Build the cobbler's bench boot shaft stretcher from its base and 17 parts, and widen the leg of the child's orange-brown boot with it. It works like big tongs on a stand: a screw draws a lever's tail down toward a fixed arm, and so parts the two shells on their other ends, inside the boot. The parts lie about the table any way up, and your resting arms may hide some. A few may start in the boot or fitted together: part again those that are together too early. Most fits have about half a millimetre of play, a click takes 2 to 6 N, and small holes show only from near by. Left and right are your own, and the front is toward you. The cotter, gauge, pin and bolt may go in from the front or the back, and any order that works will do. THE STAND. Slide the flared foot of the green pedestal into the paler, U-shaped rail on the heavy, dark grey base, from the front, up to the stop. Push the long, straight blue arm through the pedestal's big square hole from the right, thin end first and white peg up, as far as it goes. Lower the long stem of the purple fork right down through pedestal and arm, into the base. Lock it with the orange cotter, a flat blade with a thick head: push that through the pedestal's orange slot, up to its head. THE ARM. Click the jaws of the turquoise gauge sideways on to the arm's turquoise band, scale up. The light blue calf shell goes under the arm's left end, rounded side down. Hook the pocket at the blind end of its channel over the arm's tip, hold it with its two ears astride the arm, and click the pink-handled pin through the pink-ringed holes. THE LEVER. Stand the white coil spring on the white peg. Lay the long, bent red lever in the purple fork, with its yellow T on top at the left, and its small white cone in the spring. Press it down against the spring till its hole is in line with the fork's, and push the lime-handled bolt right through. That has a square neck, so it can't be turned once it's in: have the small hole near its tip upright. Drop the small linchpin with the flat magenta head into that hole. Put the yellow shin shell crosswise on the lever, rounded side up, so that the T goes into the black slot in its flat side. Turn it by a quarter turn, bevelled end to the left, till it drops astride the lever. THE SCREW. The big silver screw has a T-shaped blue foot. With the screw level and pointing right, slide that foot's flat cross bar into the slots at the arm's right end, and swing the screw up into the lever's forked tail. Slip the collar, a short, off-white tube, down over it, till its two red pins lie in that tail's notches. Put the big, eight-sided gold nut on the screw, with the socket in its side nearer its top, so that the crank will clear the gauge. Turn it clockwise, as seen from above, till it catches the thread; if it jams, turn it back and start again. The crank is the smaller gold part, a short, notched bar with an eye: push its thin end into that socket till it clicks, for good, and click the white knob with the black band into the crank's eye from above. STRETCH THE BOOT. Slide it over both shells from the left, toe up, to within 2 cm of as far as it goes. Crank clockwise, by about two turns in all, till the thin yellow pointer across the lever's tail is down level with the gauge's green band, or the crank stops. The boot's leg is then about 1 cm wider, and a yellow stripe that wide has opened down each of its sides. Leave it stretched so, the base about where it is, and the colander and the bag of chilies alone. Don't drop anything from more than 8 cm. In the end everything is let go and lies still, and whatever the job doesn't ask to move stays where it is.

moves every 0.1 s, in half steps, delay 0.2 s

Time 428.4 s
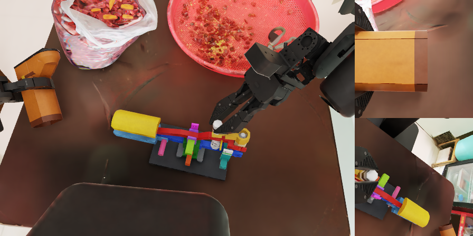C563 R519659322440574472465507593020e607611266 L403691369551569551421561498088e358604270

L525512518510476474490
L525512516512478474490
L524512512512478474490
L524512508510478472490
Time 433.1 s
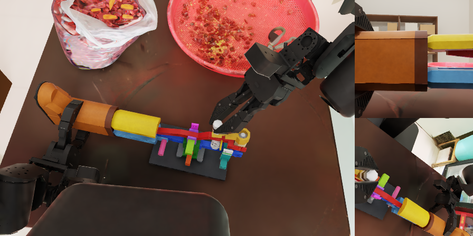C563 R519659322440574472465507593020e607611266 L434685353522500598500600500088e362624269

L510500498
L512500498
L514500498
L515502496
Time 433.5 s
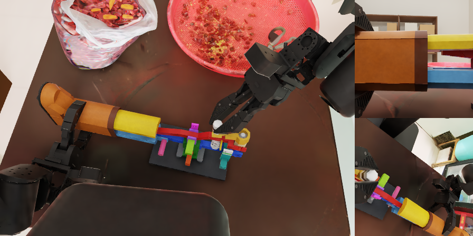C563 R519659322440574472465507593020e607611266 L435685353522500598500600500088e362625270

L515500496
L515500496
L516500498
L516502498
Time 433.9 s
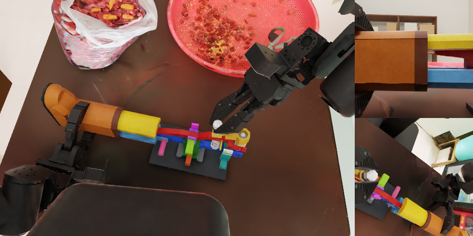C563 R519659322440574472465507593020e607611266 L438685352522500598500600500088e364627271

L515500496
L515500496
L515500496
L515502496
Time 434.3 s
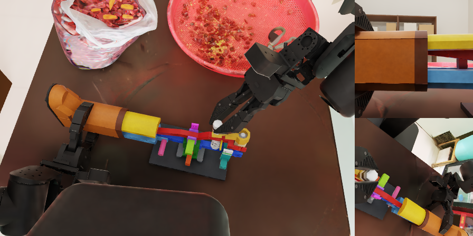C563 R519659322440574472465507593020e607611266 L441685351522500598500600500088e365628272

L515502496
L514500498
L514500498
L514500498
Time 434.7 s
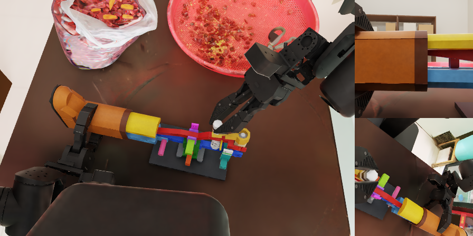C563 R519659322440574472465507593020e607611266 L443685351522500598500600500088e366630273

L515500496
L515500496
L515502496
L515502496
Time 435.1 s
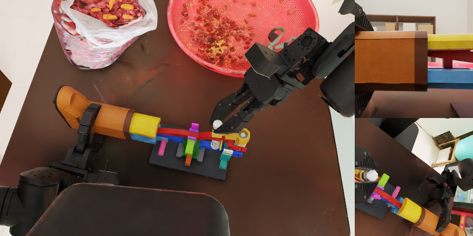C563 R519659322440574472465507593020e607611266 L446685350522500598500600500088e368631274

L515500496
L516500498
L514500498
L514500496e505514495
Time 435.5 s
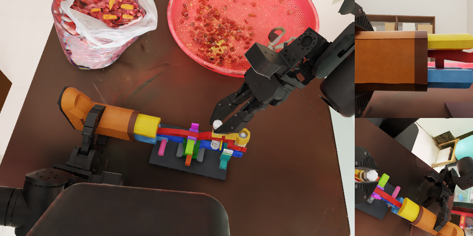C563 R519659322440574472465507593020e607611266 L449685349522500598500600500088e370633275

L515500496e507516495
L515502496
L514500496
L514500496
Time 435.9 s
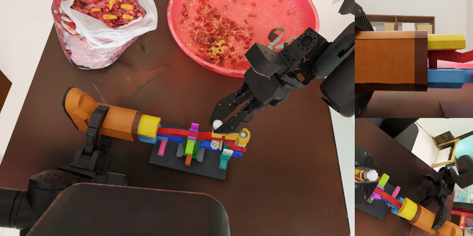C563 R519659322440574472465507593020e607611266 L451685349522500598500600500088e371636275

L515502496
L516500498
L514500498
L514500496
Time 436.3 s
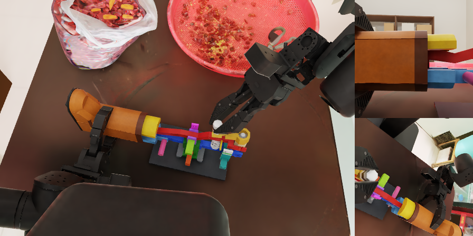C563 R519659322440574472465507593020e607611266 L453685348522500598500600500088e372637276

L515502496
L515502496
L515500496
L514502496
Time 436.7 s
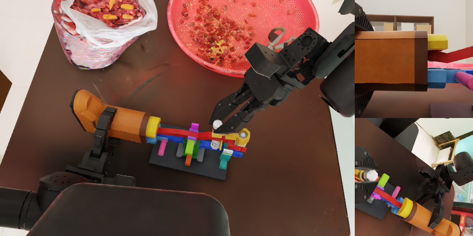C563 R519659322440574472465507593020e607611266 L456685348522500598500600500088e375639277

L516500498
L516500498
L514500498
L512502496
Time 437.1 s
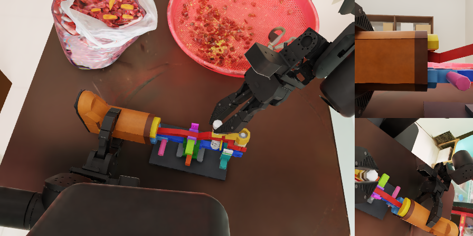C563 R519659322440574472465507593020e607611266 L459685347522500598500600500088e377641277

L510502496
L508502499
hold
hold
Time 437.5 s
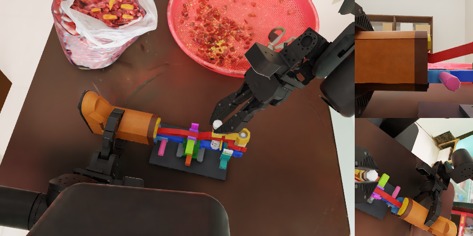C563 R519659322440574472465507593020e607611266 L461685346522500598501600500088e378642278

hold
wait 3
R507496507507500509490 L500502500500500500521
R514492512513500518490 L500502500500500500521
R522498525506502511490 L500502498500500500517
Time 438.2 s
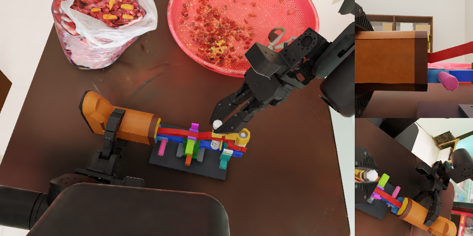C563 R519659322440574472465507593020e607611266 L462685347522500598500600500088e379643278

R523502533 L500502498500500500508
R531502540 L493502469
R541500544 L487502441
R529500528 L489508453
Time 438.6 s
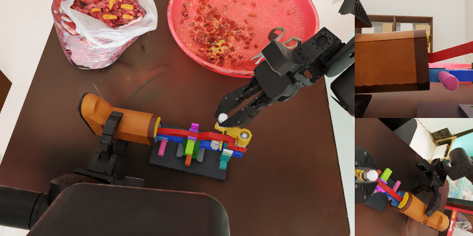C563 R523658327434571475464499593020e607612265 L461685346522499598501600500108e378643278

R533500519 L487508454
R548500519 L480500440
R537500514 L487508454
R539500504 L472502464
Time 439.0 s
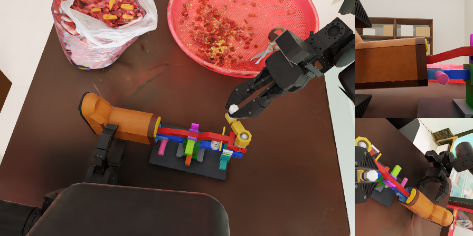C563 R529658332434571475464499593020e606612267 L460684338522499598501600501108e377644274

R554500496 L452492463
R563502486 L435492476
R557502475 L432488494
R536502482 L456490503
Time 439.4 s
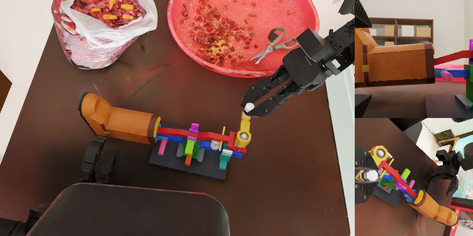C563 R539658333434571475464499593020e608612264 L452684328522499598501600500108e370640268

R526504474 L459492507
R530502457 L443486511
R526502470 L453490509
R513504466 L484498502
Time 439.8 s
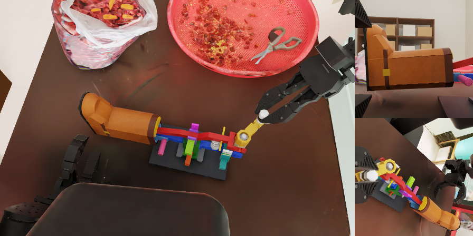C563 R547659328434571476464499593020e611610258 L441681329522500597501600500108e363631264

R510504448
R504506437
R492506436
R476506439
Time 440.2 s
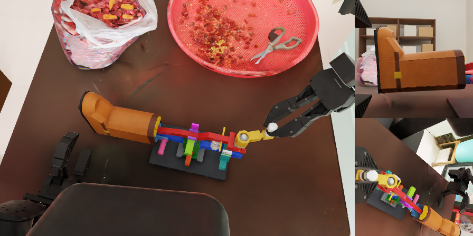C563 R550659319434571476465499594020e615606250 L438680330522500598501600500108e360626262

R467506442
R454506455
R448506464
R440504479
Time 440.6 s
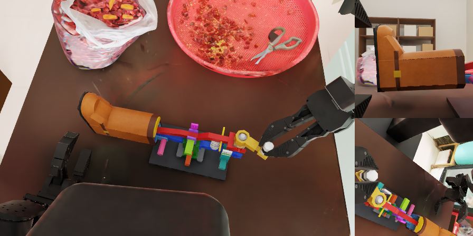C563 R546659309434571476465499594020e617602242 L438680330522500598501600500108e360626262

R440502489
R438500506
R442500517
R448500532
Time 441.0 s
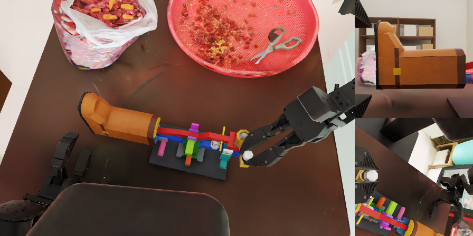C563 R533660305434571475465500594020e617603243 L437680330522500598501600500108e360626262

R454500542
R468500554
R477500560
R492500564
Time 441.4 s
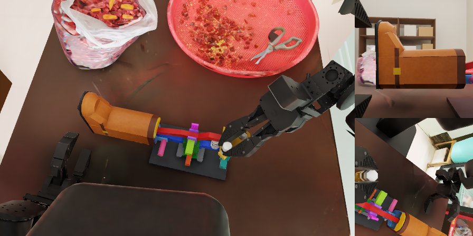C563 R523660311434571475464500593020e614608253 L437680330522500598501600500108e360626262

R504500566
R520500566
R530500560
R543502552e485514519
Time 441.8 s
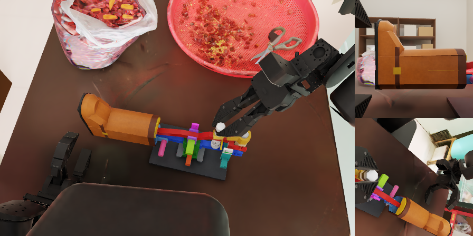C563 R521660323434571475464499593020e609612262 L437680330522500598501600500108e360626262

R552502545e490512512
R557504529
R562504521
R540504510
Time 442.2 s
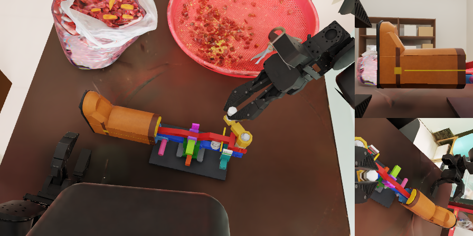C563 R529660332434571475464499593020e606614266 L437680330522500598501600500108e360626262

R536504500
R540502494
R543504493
R525504494
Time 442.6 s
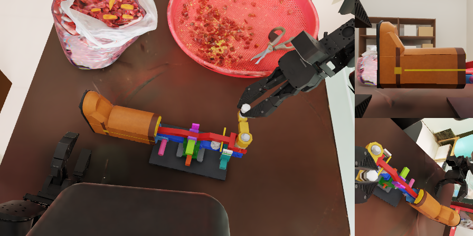C563 R537660333434571475464499593020e607614265 L437680330522500598501600500108e360626262

R521502491
R520502489
R520502487
R516502487e510482488
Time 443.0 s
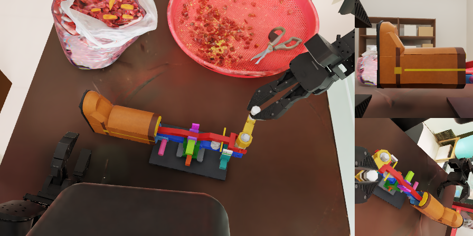C563 R543661332434571476465499594020e608613263 L437680330522500598501600500108e360626262

R515502490e509482491
R515502492
R515502492
R515502492
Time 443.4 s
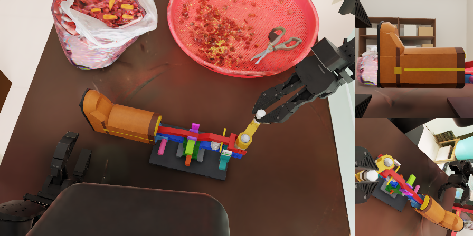C563 R545661330434571475464499593020e610611261 L437680330522500598501600500108e360626262

R509502494
R506502497
R504502497
R504502497
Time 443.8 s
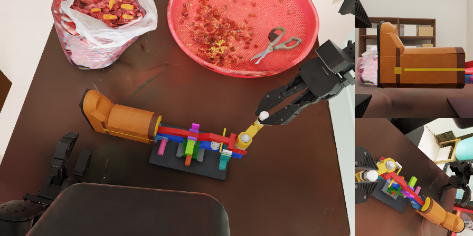C563 R546661329434571476464499593020e610610259 L437680330522500598501600500108e360626262

R504502499
R504502499
R504502499
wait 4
R515502477
R525504454
R519504440
R508504438
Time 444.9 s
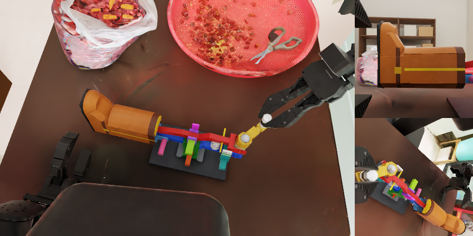C563 R549661326434571476465499594020e612609257 L437680330522500598501600500108e360626262

R492504436
R480504436
R464504441
R453504447
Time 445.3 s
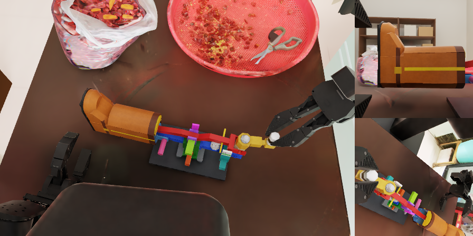C563 R550662315434571477466499594020e616605246 L437680330522500598501600500108e360626262

R441502459
R436500469
R433500486
R435500496
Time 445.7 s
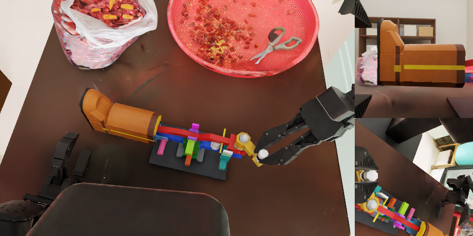C563 R542662306434571476465500594020e617602241 L437680330522500598501600500108e360626262

R433498515
R437496526
R445494539
R453494548
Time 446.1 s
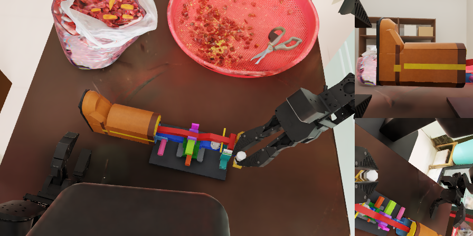C563 R530663306434571475465501594020e616605246 L437680330522500598501600500108e360626262

R470496553
R482496551e478530540
R489498546e481528531
R492498528
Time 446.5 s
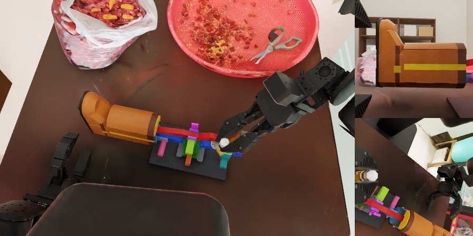C563 R522662314434571474464500593020e612610255 L437680330522500598501600500108e360626262

R499498522
R502498524
R504498528
R504498524
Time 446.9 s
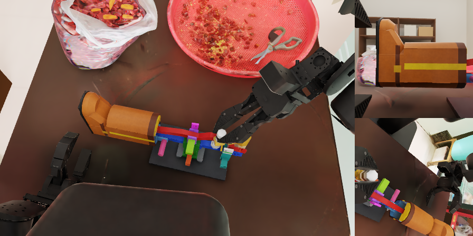C563 R521662319434571474464500593020e610613259 L437680330522500598501600500108e360626262

R503500522
R505500519
R505498519
R505498517
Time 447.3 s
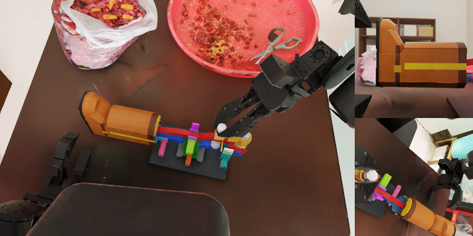C563 R522662322434570474464500593020e609614262 L437680330522500598501600500108e360626262

R504500514
R501500508
R501500504
R501498504
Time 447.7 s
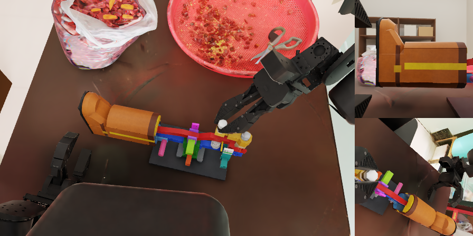C563 R522662324434571475464500593020e608614263 L437680330522500598501600500108e360626262

R501498504
R501500504
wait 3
R503500506
R506500509
R504500510
R506500509
R507500509
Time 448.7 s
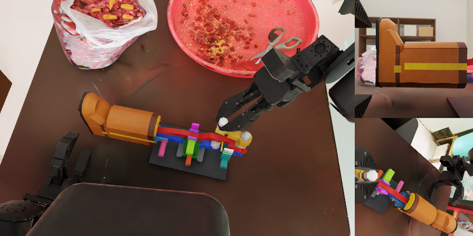C563 R523662326434571475465499594020e607614263 L437680330522500598501600500108e360626262

R507500509
R507500507
R505500507
R505500505
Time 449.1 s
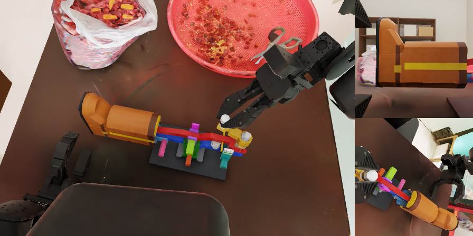C563 R524662328434571476465499594020e607615264 L437680330522500598501600500108e360626262

R505500503
R505500503
R504498501
R502498500
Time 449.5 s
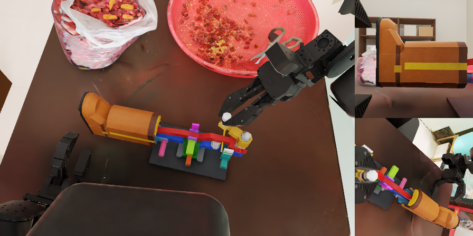C563 R525662329434571476465499594020e607615265 L437680330522500598501600500108e360626262

hold
hold
hold
R500498500500500500518
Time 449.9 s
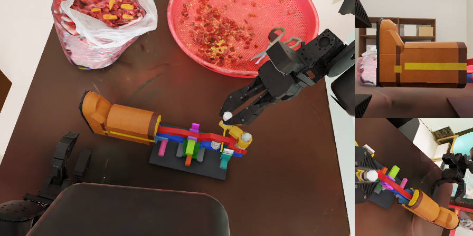C563 R526662330434571476465499594020e606615265 L437680330522500598501600500108e360626262

R500498502500500500518
R528466510500498502514
R553434518500498502506
R567416526
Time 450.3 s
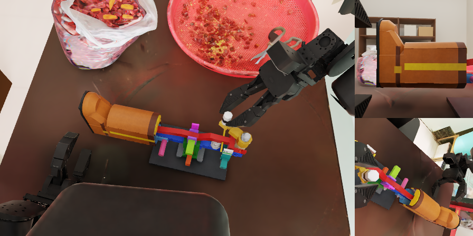C563 R527662330434571475464500593033e607614265 L437680330522500598501600500108e360626262

R564412522
R564412518
R564412518
R536446512
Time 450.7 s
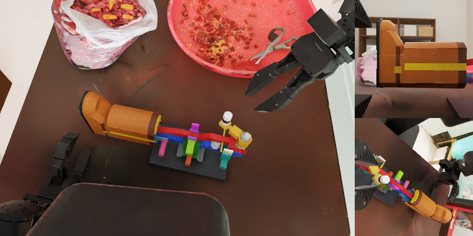C563 R539648333434571474464501593036e608610265 L437680330522500598501600500108e360626262

R505480507
R494498499
R496498499
R496498499
